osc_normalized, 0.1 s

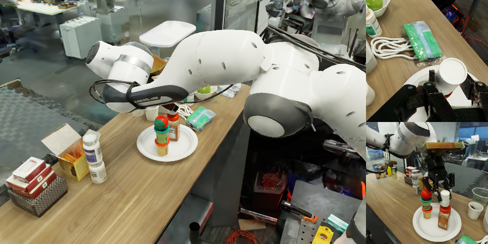R 658 -141 152, -34 -62 -71, -88 48 0, 33. Camera 201 630 702, 39 -72 -57, -88 -47 0

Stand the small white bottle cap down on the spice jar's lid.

[-0.001, 0.001, -0.011, 0.000, 0.000, 0.000, 1.00]
